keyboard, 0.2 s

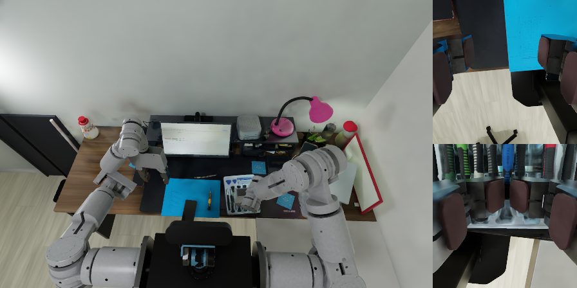R 170 1310 494, -2 99 17, 100 1 5, 15. L -294 1127 551, 0 100 0, 99 0 -16, 92. Camera 1334, 1 82 57, 100 -1 0

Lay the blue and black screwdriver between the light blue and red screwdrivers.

L> z3
